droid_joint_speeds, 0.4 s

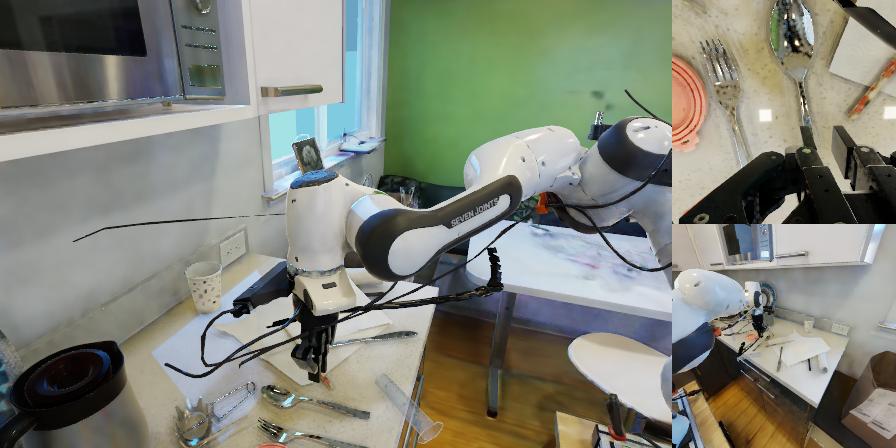R joints -65 53 88 -112 -55 105 -141, 584 70 81, 1 0 -100, 3 -100 0, 20. Camera 331 530 556, 40 -84 -36, -91 -42 0

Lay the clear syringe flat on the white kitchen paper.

[-0.38, -0.02, 0.23, -0.33, 0.03, 0.05, 0.43, 0.77]
